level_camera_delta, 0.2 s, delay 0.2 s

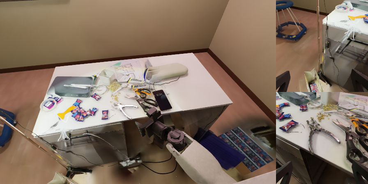R 31 612 367, -60 37 71, 76 -1 64, 89. L -348 610 40, -60 36 72, 77 2 63, 89. Base. Head -40 48. Camera 697, 0 74 67, 100 0 0

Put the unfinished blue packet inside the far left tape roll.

R500500500500500500499 B518509516
